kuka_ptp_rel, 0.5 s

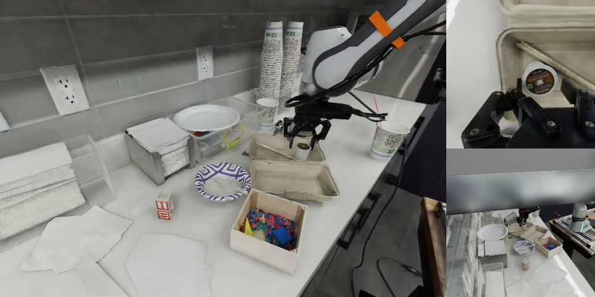R joints -2 10 -15 -133 3 144 46, 497 -156 43, 0 0 -100, 91 41 0, 64. Camera 388 501 432, 45 -71 -54, -84 -54 0

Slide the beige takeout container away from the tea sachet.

PTP_REL {A1 2.11, A2 -1.53, A3 0.23, A4 -3.51, A5 -0.76, A6 1.99, A7 1.88}
GRIP(63.9)
